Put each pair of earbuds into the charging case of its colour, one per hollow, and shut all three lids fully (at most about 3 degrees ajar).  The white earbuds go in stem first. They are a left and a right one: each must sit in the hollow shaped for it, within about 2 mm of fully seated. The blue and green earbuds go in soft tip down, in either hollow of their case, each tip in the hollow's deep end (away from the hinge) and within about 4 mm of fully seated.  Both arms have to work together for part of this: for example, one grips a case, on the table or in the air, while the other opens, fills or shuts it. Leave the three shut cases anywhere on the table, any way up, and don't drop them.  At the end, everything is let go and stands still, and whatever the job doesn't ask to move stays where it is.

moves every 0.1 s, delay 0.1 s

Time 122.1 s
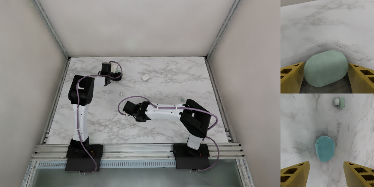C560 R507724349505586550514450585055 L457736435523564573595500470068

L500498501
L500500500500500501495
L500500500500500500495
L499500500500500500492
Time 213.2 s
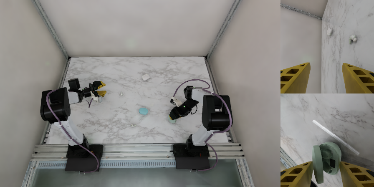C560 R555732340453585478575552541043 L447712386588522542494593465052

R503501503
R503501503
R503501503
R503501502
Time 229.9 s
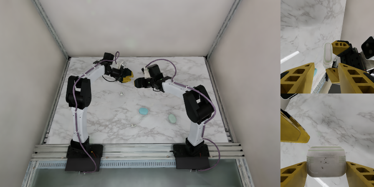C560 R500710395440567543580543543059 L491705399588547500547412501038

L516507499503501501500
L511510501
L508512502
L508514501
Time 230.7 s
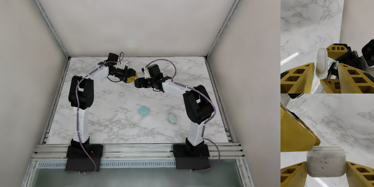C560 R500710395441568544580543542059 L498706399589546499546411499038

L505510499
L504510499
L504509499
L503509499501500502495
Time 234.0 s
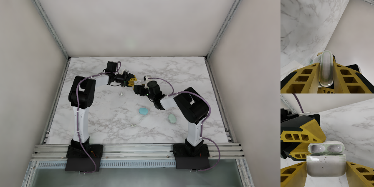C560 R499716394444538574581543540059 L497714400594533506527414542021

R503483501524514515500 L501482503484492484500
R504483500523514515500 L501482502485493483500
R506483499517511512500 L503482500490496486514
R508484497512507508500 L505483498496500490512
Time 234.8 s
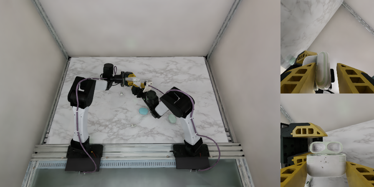C560 R497713395450508586579545541059 L496710402597519515506422562033

R508500497501503500500 L503499495
R506501498 L501500497
R504502500 L494500497
R504502501 L488499497
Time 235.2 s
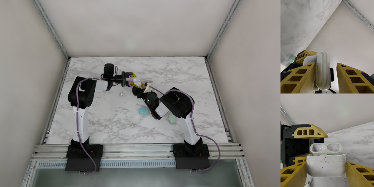C560 R498712394451505587579545541059 L497710401598517512506422562033

R503501502 L488499498
R502500502 L485496499
R501500502 L483494500
R501500502 L481493500
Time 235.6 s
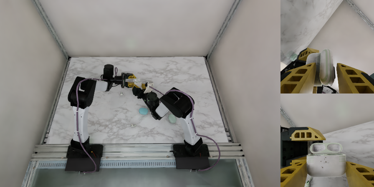C560 R498712394452506588580545540059 L497711399598517510507423563033

L480493502
L480492503502498501500
R500498501 L480490504502497501500
R500497501 L480490503501497502500
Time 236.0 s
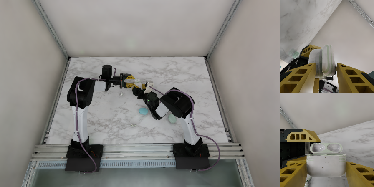C560 R499713394452507588580544540059 L494711398598515508507422563033

R500497501 L483491503501497502500
R499496501 L486490503501497502500
R499496500 L488489504502497502500
R499496500 L489489504502496502500
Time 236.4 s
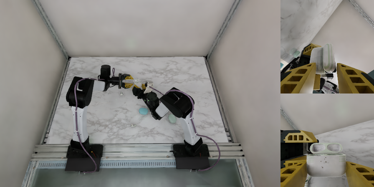C560 R499713394452507588580544540059 L492711398599515508507423563033

R499496501 L489489505502496502500
R500496501 L489489505502496502500
R499497500 L490490505502496502500
R499497500 L493496504500497502500
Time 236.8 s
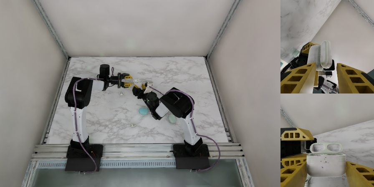C560 R499713394452507588580544540059 L491709398598515509507422562033

R499497500 L497502503
R500497501 L499506502
R500497501 L500504503
R499497500 L500503503
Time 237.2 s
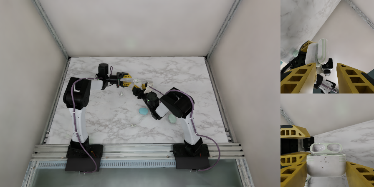C560 R499713394452507588580544540059 L489708399598516510507422562033

R499497500 L500502503
R499497500 L501501502
R500497501
R500497501
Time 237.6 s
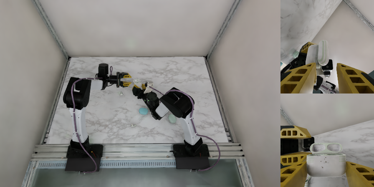C560 R499713394452507588580544540059 L489708399598517511507422562033

R500497501
R499497500 L506486500505501501500
R499497500 L510472499509502503500
R499497500 L515458498513502505500
R500497500 L513458499513502504500
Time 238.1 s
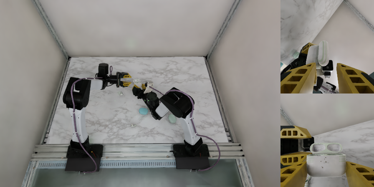C560 R499713394452507588580544540059 L489707399597519512508421561033

R500498500 L515455494515503505500
L515460490515503506500
L515462488514503507500
L516458484517504508500
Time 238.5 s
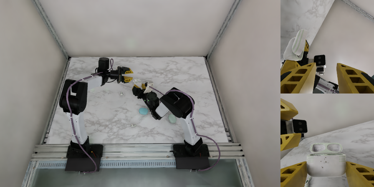C560 R498713394452507588580544540059 L493694398597522513513414549033

L515455481519504509500
L512462482517504508500
L511465477518505509507
L511469473519505510507
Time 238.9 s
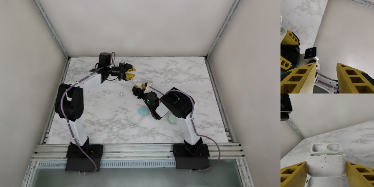C560 R498713394452507588580544540059 L496682393596526514521408533035

L509477476515504509505
L509475471518505509500
L507476467520506510500
L506481474516505508500
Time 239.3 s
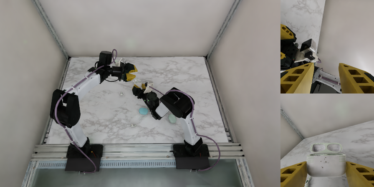C560 R498713394452507588580544540059 L498675386594532514530406517040

R496496499503494500500 L505484469517506509500
R493492498506488499500 L504490465518506511500
R485488495508483499500 L503496457521508513500
R479486492510480499500 L502498452522509513500
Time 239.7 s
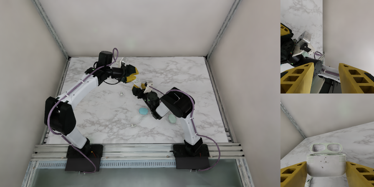C560 R498712394448505585578543545059 L500669376592537515538408498040

R468485485511478499500 L500505452522509514500
R460485481512476499500 L498512455522509514500
R456489478511476499500 L497519456522510515500
R454495477511477498500 L496522457522510515500
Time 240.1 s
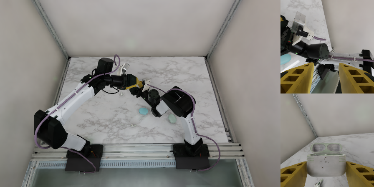C560 R490705392433496574568537563059 L500668361588544516547416473040

R464506480507483497500 L497516472516507511500
R463514479506483496500 L496518475516507510500
R462518479505483495500 L495521475517508510500
R467518483504486495500 L496521475514507509500
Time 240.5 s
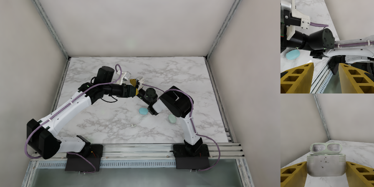C560 R479698388421488561556530578059 L498673351585551516552427456040

R463517480505485496500 L496520475516509509500
R460519479506485495500 L495522476518509509500
R465523483504487495500 L496522479515508508500
R464524482505486494500 L496525480516509508500
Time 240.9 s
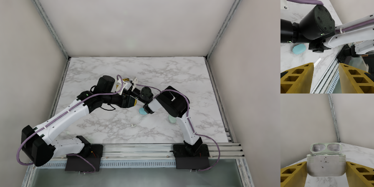C560 R469695385415483550546523586059 L496679343582556516554438443040

R462526482506485494500 L496527482518510509500
R467528485504488494500 L497523485516508507500
R467532483504487493500 L498524487518509506500
R466534482504486492500 L498525490519510506500
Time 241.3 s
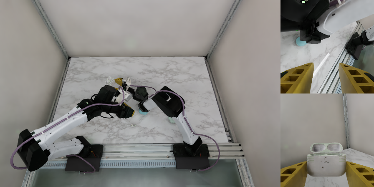C560 R458691380410476535533512593059 L493691334576563515553452430040

R469534486503487492500 L499523492518509505500
R470537487503487492500 L499526494518510505500
R471540486504487491500 L500527497519510504500
R473541488503488491500 L500526497518510504500
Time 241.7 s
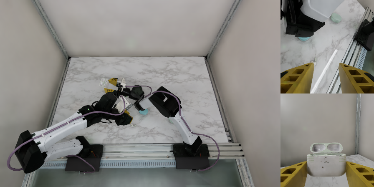C560 R450690377406473522523502597059 L490701329572567516550466420040

R476543489503488491500 L500528499519510504500
R478544490503488491500 L501527502519511503500
R480544492503488491500 L502528503519511503500
R485544494500491491500 L504516505515508501500
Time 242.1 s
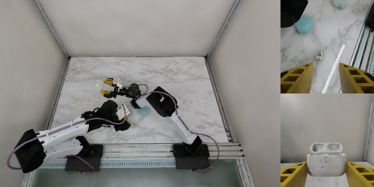C560 R444690375405471509512491599059 L487714327568571517543480412040

R488544495499492491500 L506514506513507500500
R491544497498493491500 L506513508512506500500
R491544499498494491500 L504517506510506501500
R492544500497495491500 L503516505509505501500
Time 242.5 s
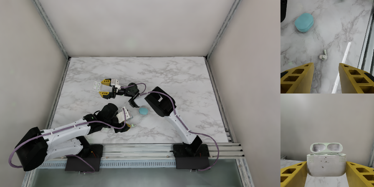C560 R441690373404472500504485599059 L486720327567571520538490408040

R493544501496496491500 L504512505508504500500
R493544502496496491500 L504509506508504499500
R493544502495497491500 L504508505507503499500
R494544503495497491500 L503508505506503499500
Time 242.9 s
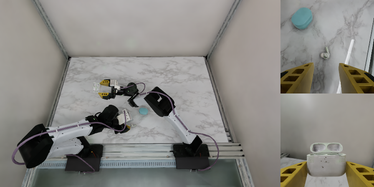C560 R440691371404472495500481598059 L486724327566572520534495406040

R494543504495497491500 L503508504505503500500
R494543504495497491500 L503509504505503500500
R495543505494498491500 L503506503504502499500
R496543506493499491500 L502504503504501499500
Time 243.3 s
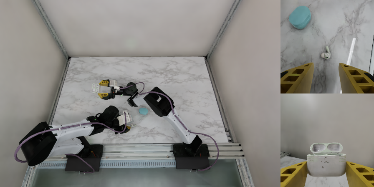C560 R439691370405472491497478597059 L486727328566572520531499405040

R496543507492500491500 L503501504503500499500
R496543508492501491500 L503501503
R497539507492501492500 L503501503
R498527504495500494500 L503501502
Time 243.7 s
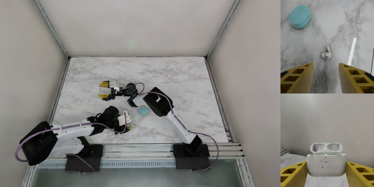C560 R439695371404474491496480598059 L486727328566572521530500405040

R499510502497500497500 L502501502
hold
R501495499
R501495499
